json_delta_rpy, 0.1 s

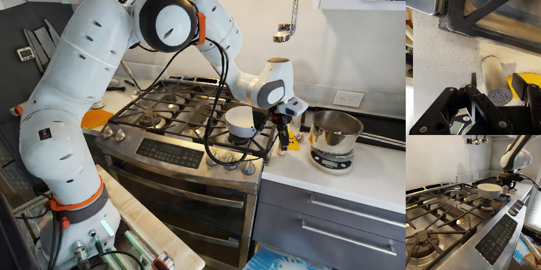R 668 -245 50, 13 -17 -98, 80 59 0, 55. Camera -70 -522 633, 58 57 -59, 68 -73 -3

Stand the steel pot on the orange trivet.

{"arm": {"position": {"x": -0.8, "y": 0.8, "z": 22.1}, "rotation": {"roll": -0.3, "pitch": -0.3, "yaw": -1.1}}}
